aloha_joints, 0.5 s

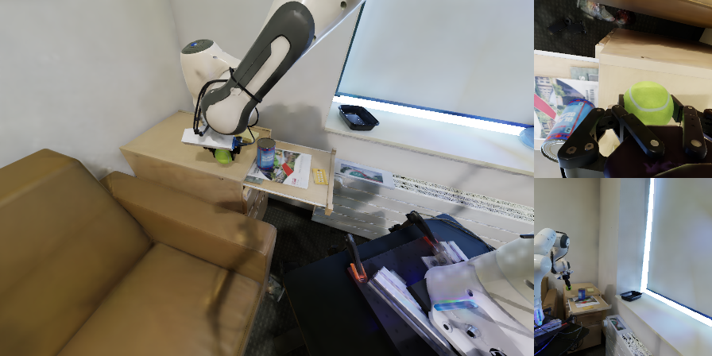R joints 21 47 14 -94 -33 142 84, 600 363 63, 18 -10 -98, 49 87 0, 65. Camera 62 420 482, 66 -28 -70, -33 -94 6
[0.374, 0.818, 0.239, -1.642, -0.577, 2.473, 1.463, 0.72]

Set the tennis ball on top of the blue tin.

[0.199, 0.520, 0.272, -1.883, -0.483, 2.458, 1.277, 0.28]
